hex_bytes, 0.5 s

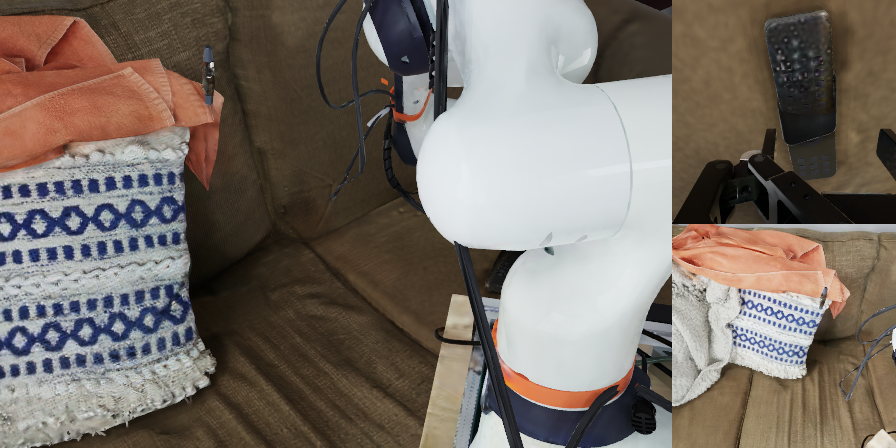R 270 971 1333, 14 97 21, -83 0 55, 75. Camera 1193, 0 58 81, 100 0 0

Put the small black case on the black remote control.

7FE7FC802800800800253
